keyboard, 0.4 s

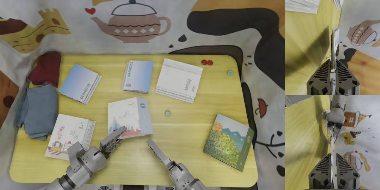R 22 670 41, -61 23 75, -15 -97 18, 20. L -86 705 92, 70 19 69, -6 -94 33, 18. Camera 780, -1 94 33, 100 2 0

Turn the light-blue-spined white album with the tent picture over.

R> d57 r5 w13 L> a6 r26 s2 i17 e2 j10 x18
